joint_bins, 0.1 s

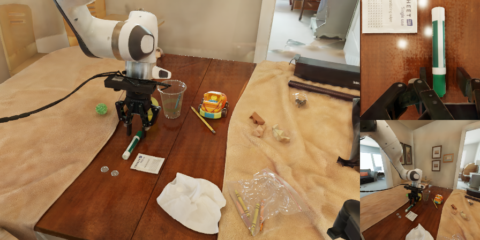R joints 2 35 4 -109 -7 123 -3, 530 42 26, -34 -9 -94, -26 97 0, 44. Camera -34 -444 595, 70 41 -58, 51 -86 0

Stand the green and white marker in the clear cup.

128 128 128 128 128 128 128 116
